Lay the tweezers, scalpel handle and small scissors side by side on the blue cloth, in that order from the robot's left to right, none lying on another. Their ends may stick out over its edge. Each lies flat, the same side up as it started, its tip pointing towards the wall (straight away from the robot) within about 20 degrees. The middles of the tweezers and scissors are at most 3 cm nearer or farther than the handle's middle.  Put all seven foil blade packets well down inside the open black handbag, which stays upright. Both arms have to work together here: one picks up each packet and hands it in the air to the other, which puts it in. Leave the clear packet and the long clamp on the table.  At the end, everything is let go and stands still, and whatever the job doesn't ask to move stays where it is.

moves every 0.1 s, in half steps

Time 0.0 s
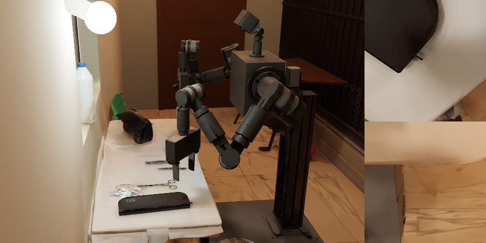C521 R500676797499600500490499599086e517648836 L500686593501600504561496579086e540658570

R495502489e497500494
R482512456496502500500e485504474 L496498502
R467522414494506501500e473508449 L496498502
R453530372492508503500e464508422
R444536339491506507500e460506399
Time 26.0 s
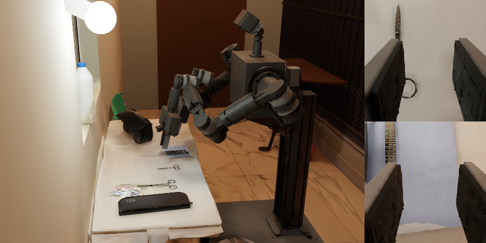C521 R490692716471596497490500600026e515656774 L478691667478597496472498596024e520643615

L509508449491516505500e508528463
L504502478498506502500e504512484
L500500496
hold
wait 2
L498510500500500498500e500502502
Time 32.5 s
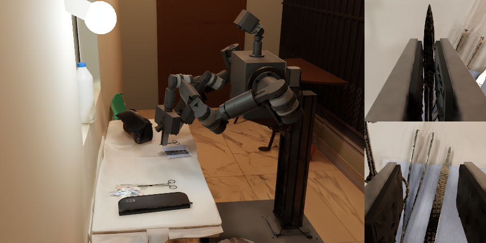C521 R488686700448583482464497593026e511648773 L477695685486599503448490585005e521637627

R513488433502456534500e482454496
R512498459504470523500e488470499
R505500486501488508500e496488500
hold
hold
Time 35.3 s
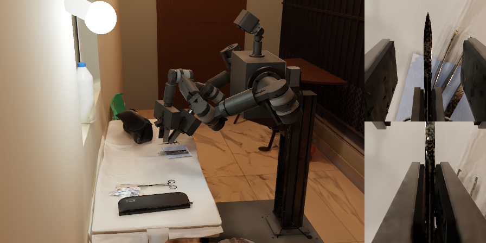C521 R483694690441576473449490585004e513653774 L476689685485599503448489585033e520633628

hold
hold
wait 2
R501504512498506498498e506512505
R505518545495524493498e523544514
R511536586491544487498e544574523
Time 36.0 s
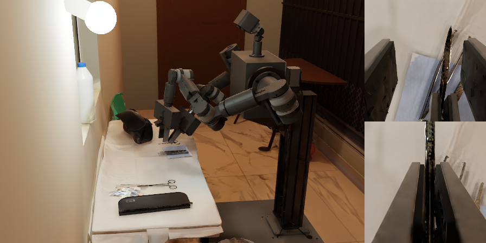C521 R483696696440577479459494591004e516658775 L476688685485599504448489585033e520633628

R516550612492554481498e559586530
R522550613494554483498e561578529
R520536580497538488498e544550519
R510516535501514494498e519520508
R501504506
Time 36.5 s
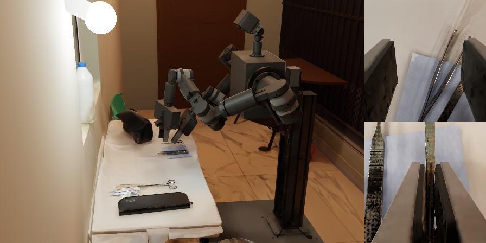C521 R487705716444583495490500599004e527672780 L476688685485599504448489585033e520633628

hold
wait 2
R500512500e503506506
R500536500e508512515
R502542502e510514517
R500522502e505508509
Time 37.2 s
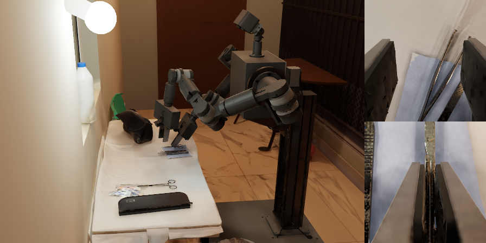C521 R487710716444583495490499599004e528673781 L476688685485599504448489585033e520633628

hold
hold
hold
hold
R500500500500500500524
R500498500500500500524
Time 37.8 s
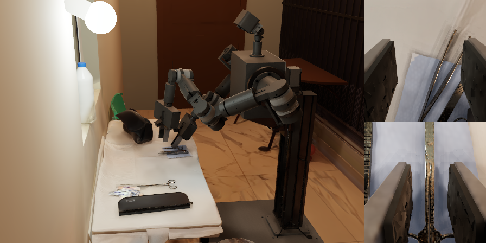C521 R487711716444583495490499599027e526672780 L476688685485599504448489585033e520633628

R498482500499500492509
R496466500502500484500
R492428497502500476500
R492398497503500470500e440420456
R494434495500500482500e456442475
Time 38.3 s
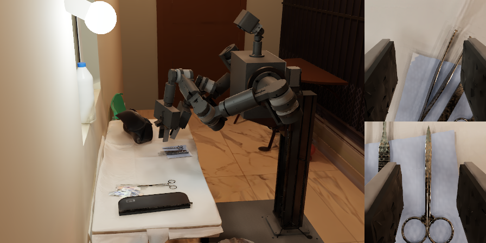C521 R486696716460592496489500599027e520664775 L476688685485599504448489585033e520633628

R496480498
hold
hold
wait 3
L498500498e498498498
L491504489500504500500e497500490
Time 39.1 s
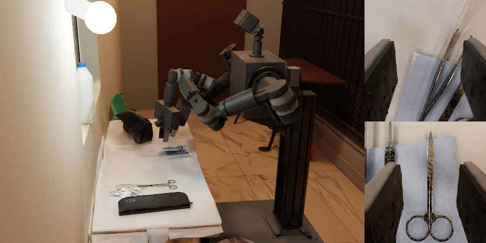C521 R485695715461592496489500599027e519661774 L476689685486599503449490585033e520633627

L481508474500510500500e496504477
L470512459500514500500e494506465
L461516446502516502500e493508453
L456516435502520504500e494510443
L452516425500522504500e494508437
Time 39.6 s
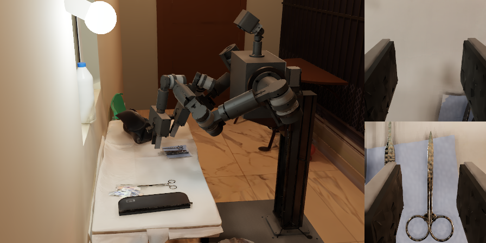C521 R485695715461592496489500599027e519661774 L467692672484599506464489593033e518635615

L449516414500524504500e497506433
L447512406501526508500e500508426
L446508398501526510500e504506420
L447506392497526510500e508502420
L451502388497526512500e512500423
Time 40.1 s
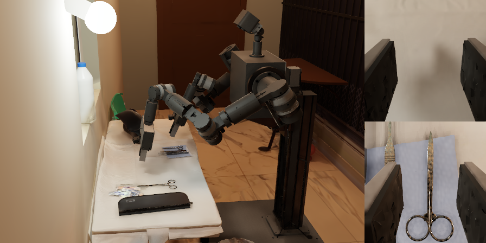C521 R485695715461592496489500599027e519661774 L453695646479597510490488599033e519636596

L455496387497526514500e516498421
L459492389495524514500e518496425
L463488394493524513500e521494432
L468486398492522515500e523492436
L476486407493518513500e522494442
